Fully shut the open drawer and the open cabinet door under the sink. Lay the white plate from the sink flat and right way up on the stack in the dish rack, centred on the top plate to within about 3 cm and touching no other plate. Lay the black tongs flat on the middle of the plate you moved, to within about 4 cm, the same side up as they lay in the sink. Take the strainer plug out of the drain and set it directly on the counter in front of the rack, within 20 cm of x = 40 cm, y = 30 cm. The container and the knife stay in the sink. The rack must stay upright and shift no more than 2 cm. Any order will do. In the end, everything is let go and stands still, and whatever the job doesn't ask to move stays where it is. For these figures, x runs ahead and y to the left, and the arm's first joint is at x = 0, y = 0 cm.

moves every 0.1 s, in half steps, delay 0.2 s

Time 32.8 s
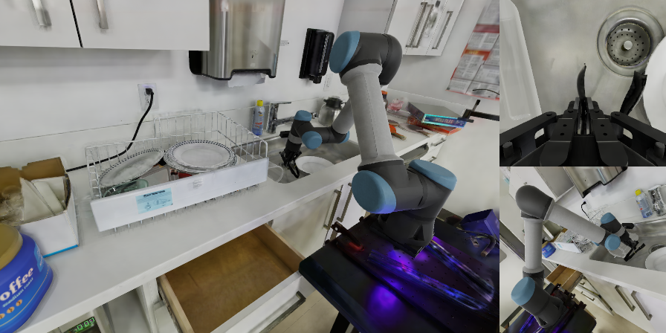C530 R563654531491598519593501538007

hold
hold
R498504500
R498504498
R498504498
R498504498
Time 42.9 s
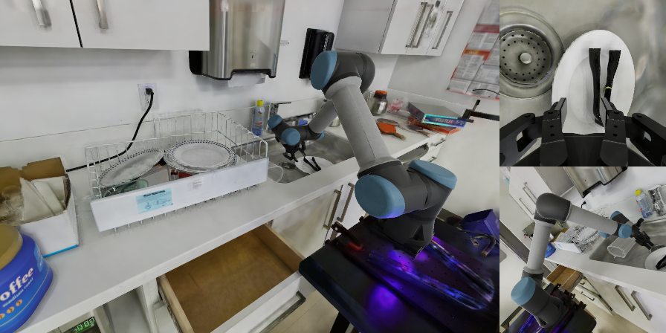C530 R585652549563575522573434519040

R480498495503506480500
R482498497503504480500
R486498497501504484500
R486498499501504486500
R488500499501502488500
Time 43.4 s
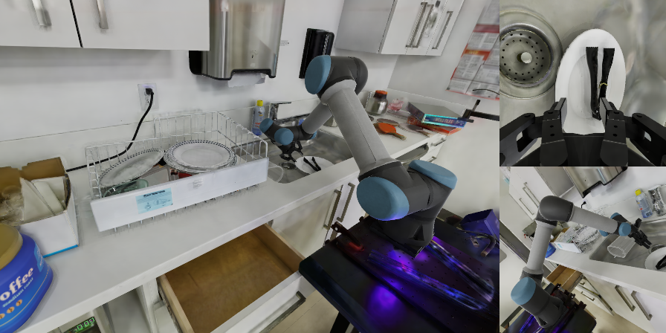C530 R582651548572567521565426516040

R488500499501502488500
R488500499501502488500
R490500499501502490500
R490500499501502490500
R490500499501502490500
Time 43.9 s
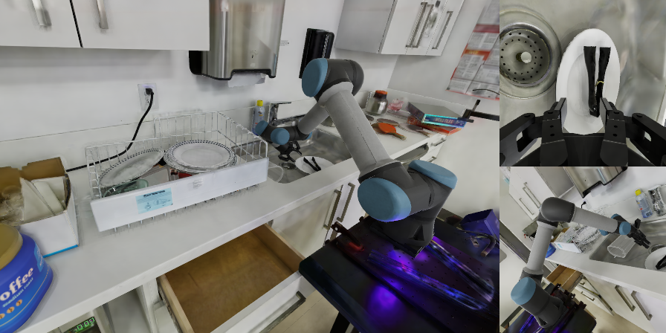C530 R581651548576562520560421514040

R490500499501502492500
R490500499501502492500
R492500499501502492500
R492500499501502492500
R492500499499502492500
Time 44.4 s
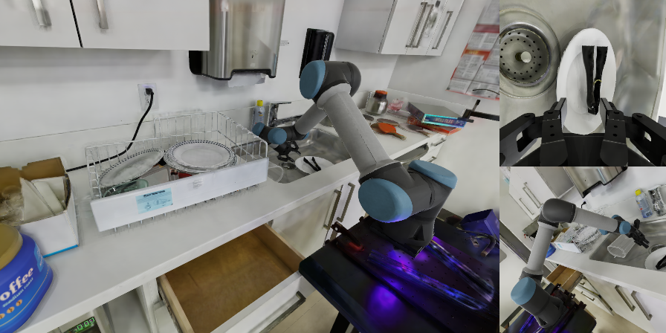C530 R579650547579558520556418513040

R490500499499502492500
R490500499499502490500
R492500501499502492500
R494502500
R496502500
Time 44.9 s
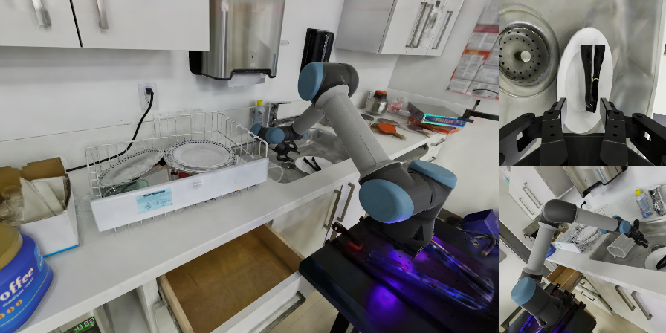C530 R578650547582554519553416512040

hold
hold
hold
hold
hold
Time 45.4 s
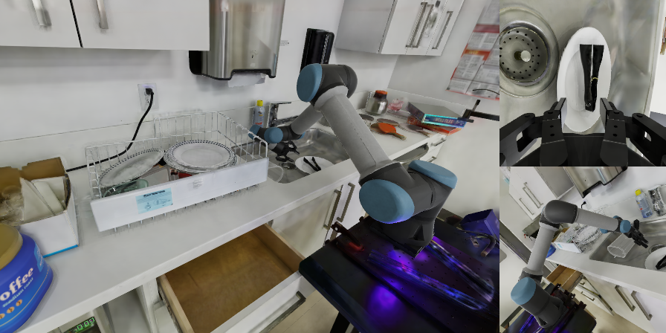C530 R578650547583553519551415512040

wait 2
R502508502
R504516502
R504522502
R506528504
R506530504
R508532503
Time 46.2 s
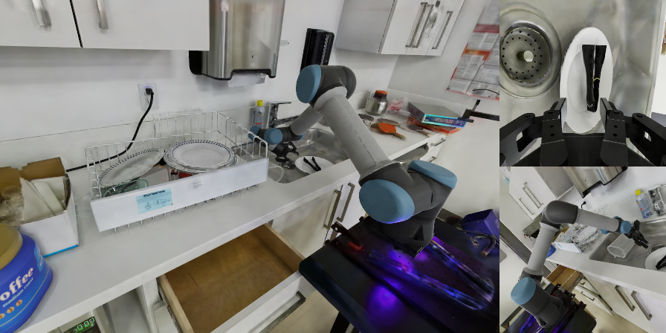C530 R578652547583553519551415512040

R508532503
R508532503
R508532503502502502500
R508532503
R508528503
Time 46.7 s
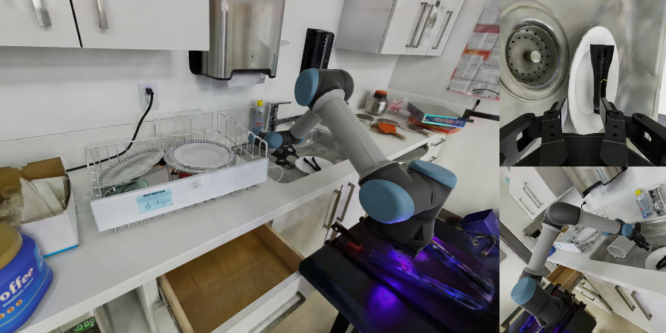C530 R578657547583553519551415512040

R514524505
R520520507
R525516508
R529514508
R530514506
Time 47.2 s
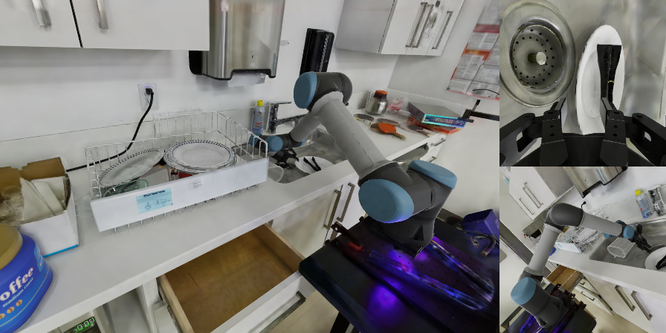C530 R579661548583553519552415511040

R530514504
R530512504
R528512502
R526510502
R524510500
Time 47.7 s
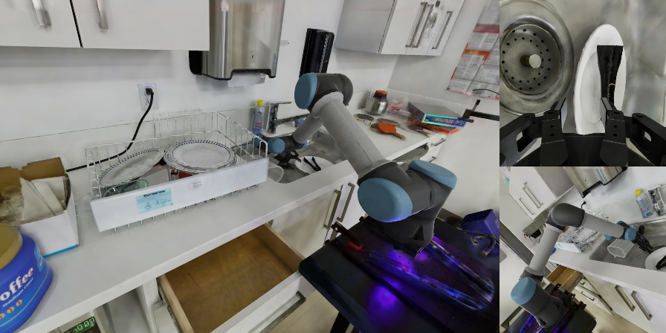C530 R583662549583553519552415511040

R522508501
R520508501
R516508501
R516506501
R516504499
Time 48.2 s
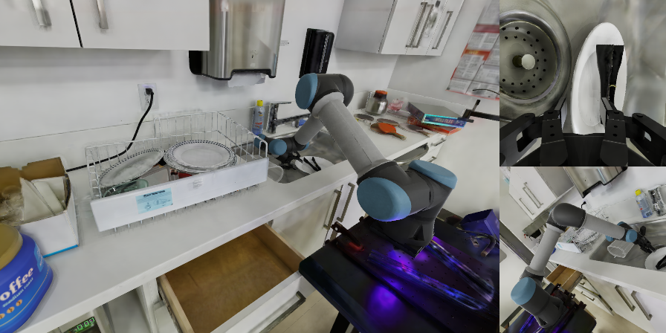C530 R586663550583553519552415511040

R516504499
R514504499
R514502499
R514502499
R514502499
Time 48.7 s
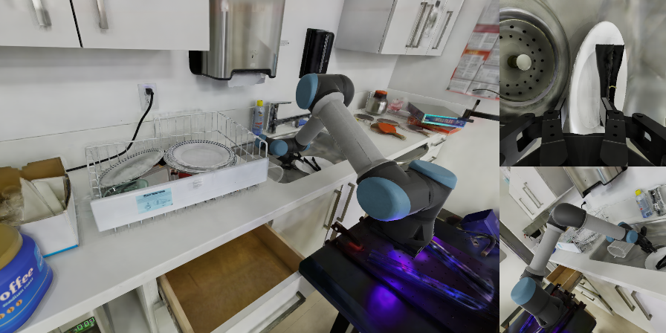C530 R587664550583553519552415511040

R514502499
R512502499
R512502499
R512502499
R512502499
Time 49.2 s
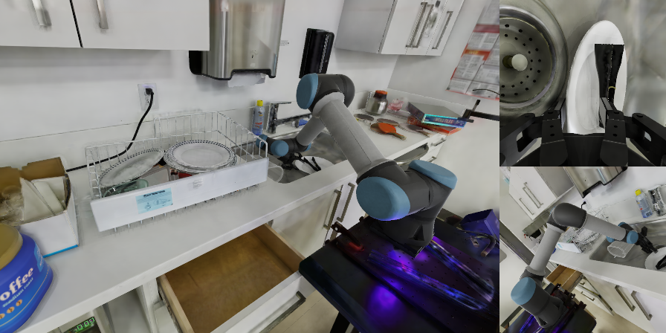C530 R588664550583553519552415511040

R514502499
R512502499
R512502499
R510500497
R508500497
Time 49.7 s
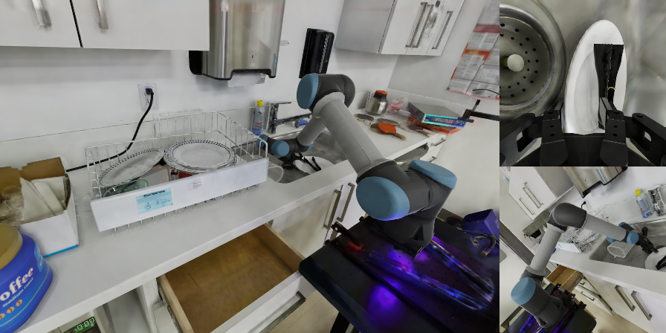C530 R589664551583553519552415511040

R506500498
R506500498
R504500498
hold
hold
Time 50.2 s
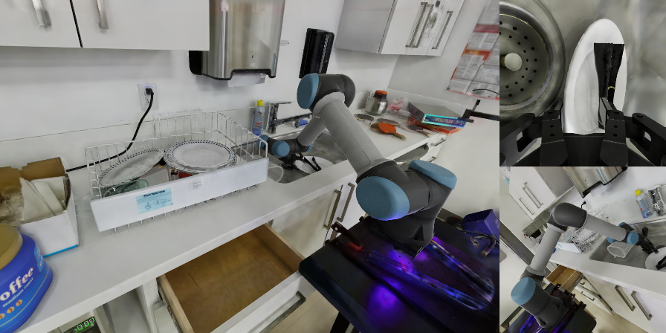C530 R590664550583553519552415511040

hold
hold
hold
R500498502500500500460
R500498502500500500460
R500498502500500500460
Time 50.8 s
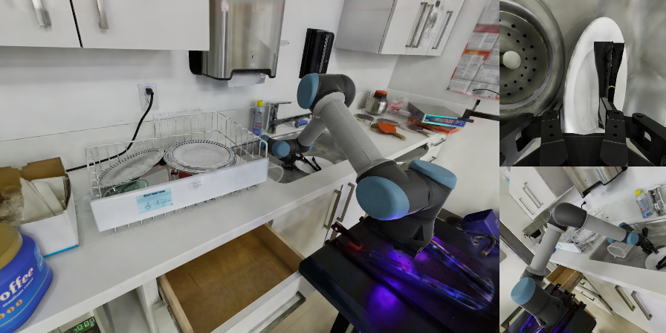C530 R590665550583553518552415511040

hold
R500498502500500500474
R498498502500500500489
R498498502500500500492
R498498502500500500492
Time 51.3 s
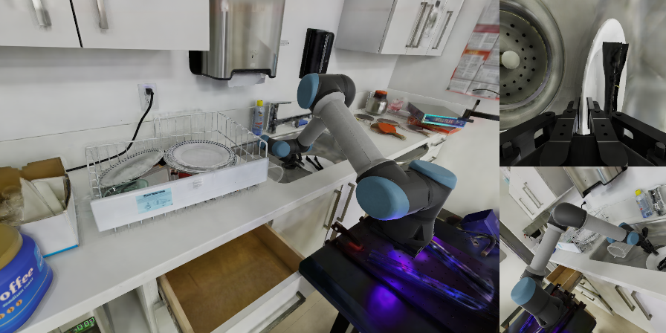C530 R591665550583553518552415511008

R498498502500500500492
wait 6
R500488498
R502474496
R499440486500500498493
R497408478502500496493
R492372466501498490494
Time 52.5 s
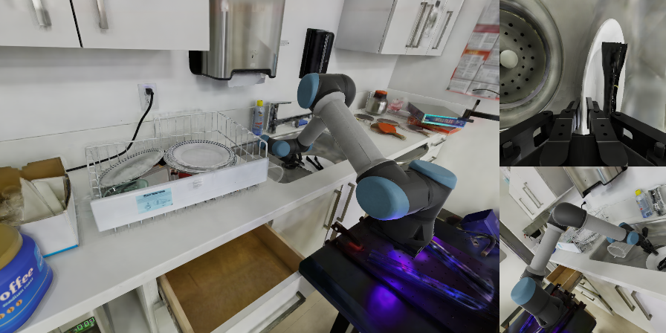C530 R591664550583552518551415512007

R485346455503496486495
R481328449505496484500
R481360459505496486500
R481354457505496486500
R483352447505494486496
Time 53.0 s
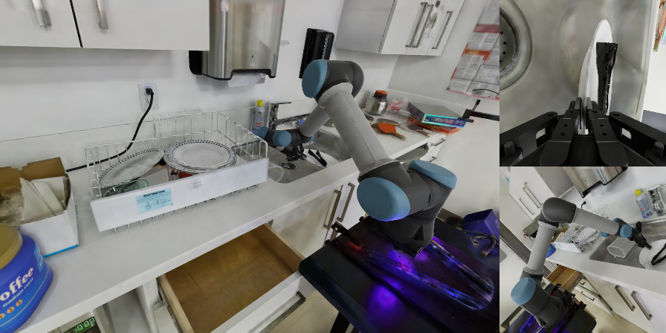C530 R590646545586548519547412512004

R484342435505492486496
R488344409505486488496
R493378422505488492496
R498388406504484494496
R503392394504482496496
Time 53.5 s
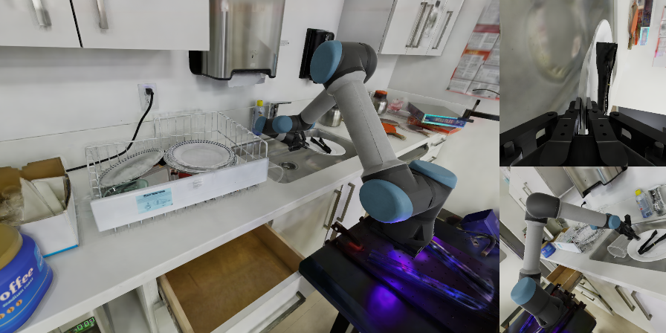C530 R588625536588541522540409512004

R506388375502478498496
R504372373502474500496
R502398402502478500496
R498388406502476500496
R493372420502472500496
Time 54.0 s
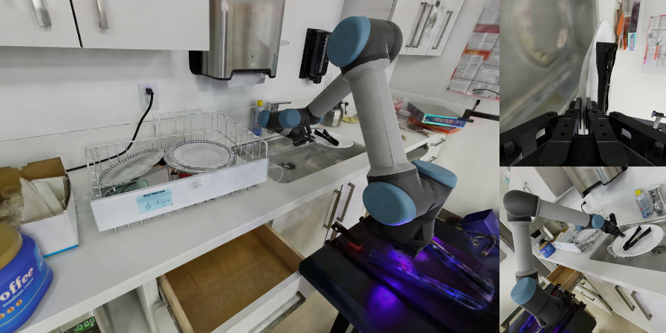C530 R588609520587539531537408515004

R487352425502468500496
R481332431502464500496
R485364449502472500496
R483358451502470500496
R483354451502470500496
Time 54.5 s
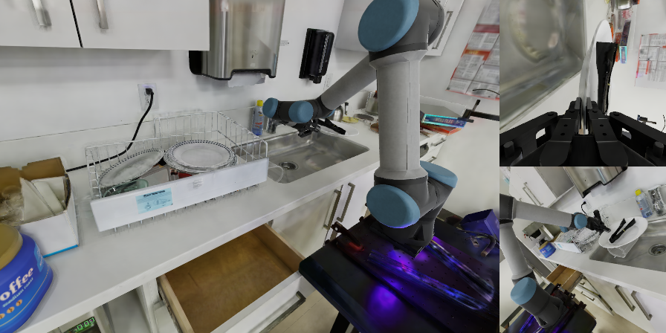C530 R587591508581540543534408520004

R481338449502466500496
R485370459502472500496
R490404469502480500496
R495442480502488500496
R497468488502494502496
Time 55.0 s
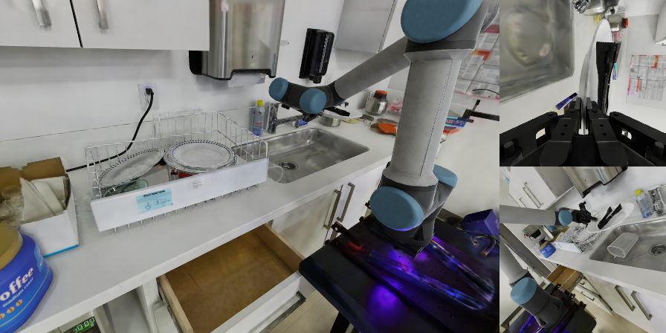C530 R585570501574540555531408525004

R498482494
R498488496
R498492498
R498494498
hold
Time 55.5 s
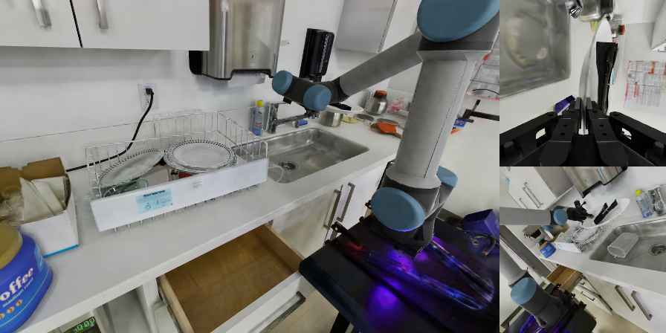C530 R584565499571540558530408526004

hold
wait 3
R484502503500498498496
R435498510500490498496
R359496515500478500496
R266496511500464500496
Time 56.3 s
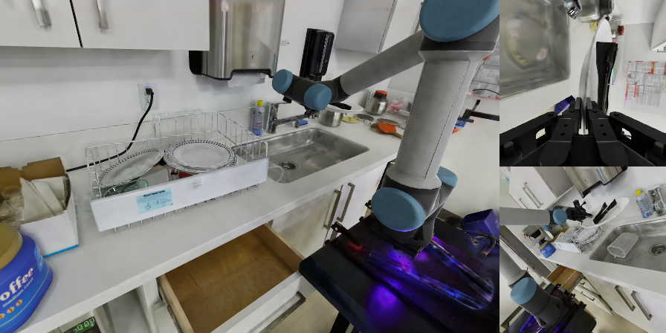C530 R584564499571540558530408525004

R290498508500468500496
R223504486498460500496
R284508482498470500496
R216514450498460500496
R279514454498468498496
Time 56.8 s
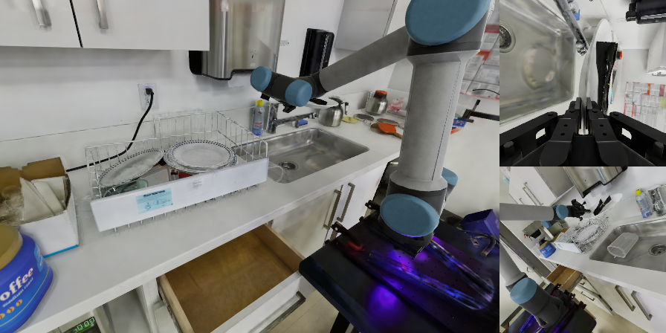C530 R556562500561540568527408529004

R208522411498458498496
R272522423498466498496
R213532372498456498496
R279528394498466500496
R233538343498458500496
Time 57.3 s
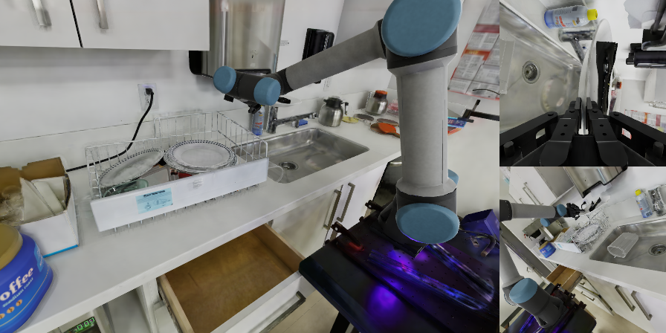C530 R518563491547540579521408534004

R299534373498468500496
R270542327498462498496
R329536363500472498496
R317544332500468498496
R328544327500470498496
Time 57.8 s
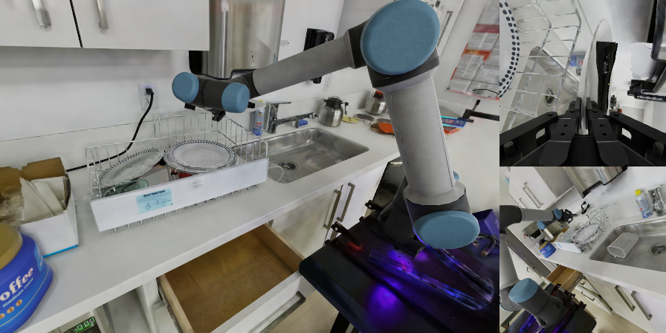C530 R483566471531541586514409538004

R354542345500474498496
R394534385500480498496
R435528426500488498496
R465522460500494498496
R483518481
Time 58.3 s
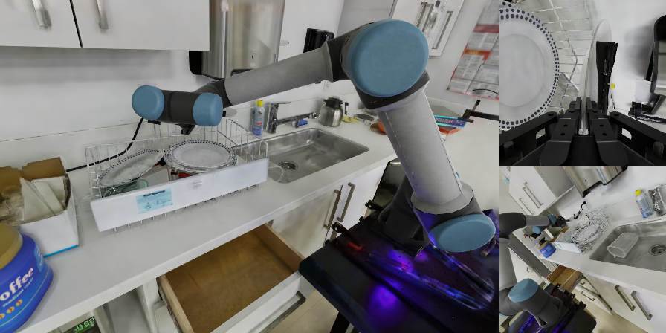C530 R460570449518540590509409540004

R490516493
R494514496
R496514500
R498510500
R500506502
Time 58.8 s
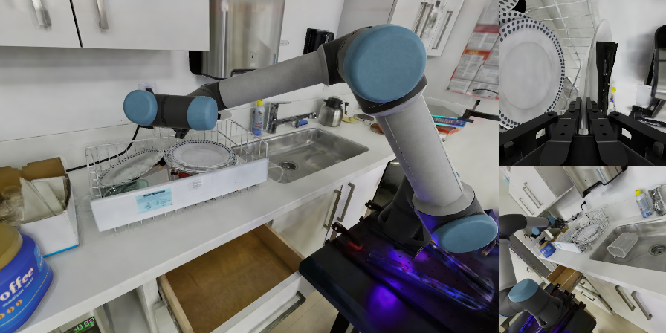C530 R457572445517540590508409540004

hold
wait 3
R500504502
R500512504
R500520506498500500496
R501528508
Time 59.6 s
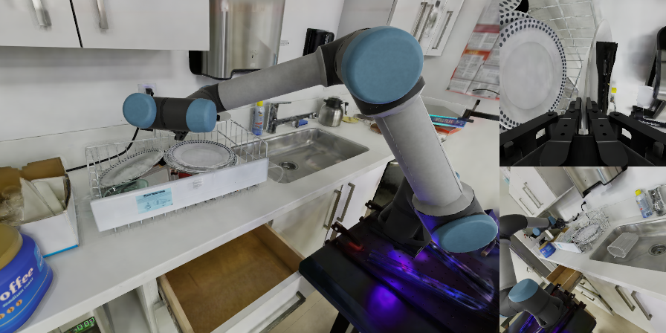C530 R457573445517540590507409540004

R503534510
R503536510
R503538510
R503538510496500500496
R503538510
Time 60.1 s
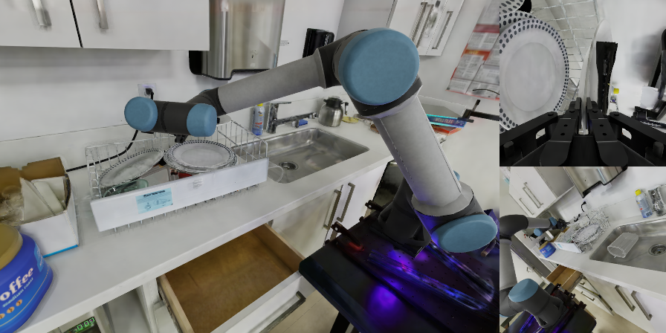C530 R456576446517541590508409540004

R501538510
R501534508
R501534508
R503534508
R503536508498502500496
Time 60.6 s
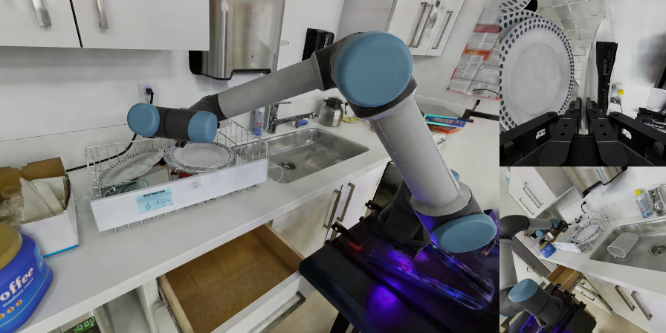C530 R456581447517542589508409541004

R503538510
R503538510
R503538510496502500496
R503538508
R503538508
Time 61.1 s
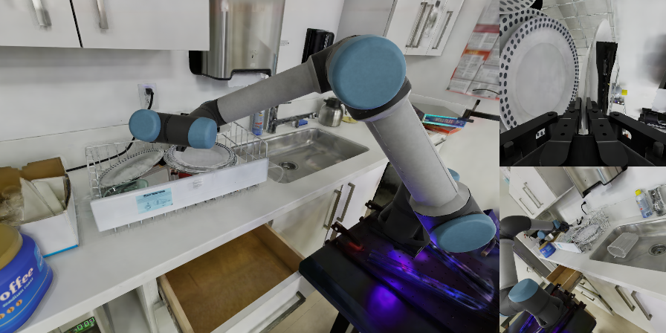C530 R456585448517543589508410542004

R503540508
R503540508496500498496
R503536508
R502536506496500500496
R502536506494502500496
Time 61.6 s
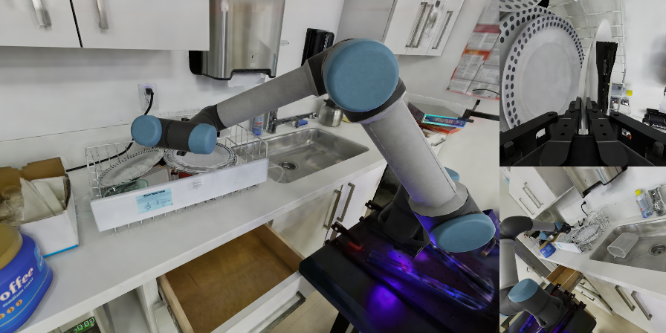C530 R456590449517544588509410543004

R502536504494502500496
R502538504492502501496
R502538502492500501496
R502538502492500501496
R502538502492500501496
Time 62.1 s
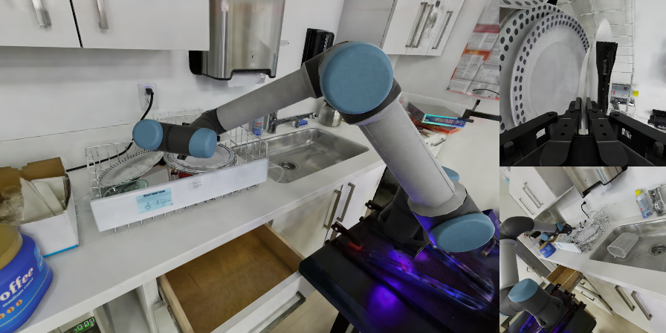C530 R456595450517546587509411545004

R502538502492500501496
R502536502492500501496
R502532502494500500496
R502530502494500500496
R502528502
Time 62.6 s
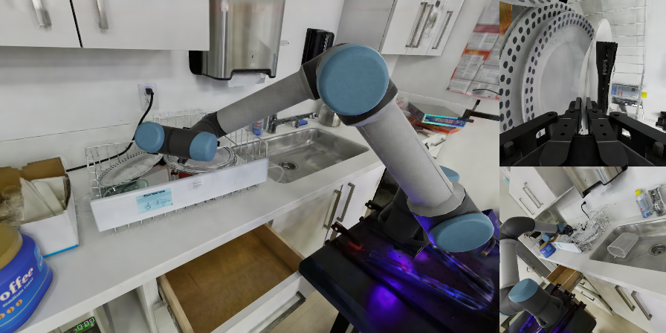C530 R456599450517550585510413549004

R502524502
R502522502496500500496
R504520500
R504520500
R504520500496500500496
